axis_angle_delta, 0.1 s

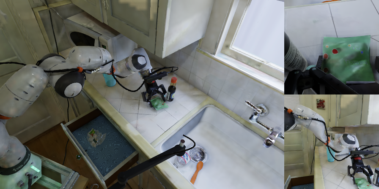R 579 -470 13, -42 -58 -70, -81 59 0, 88. Camera -113 -658 827, 64 27 -72, 40 -92 1

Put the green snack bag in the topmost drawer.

position: -0.1 -0.1 0.1; rotation: -0.78 0.15 0.60 0.5
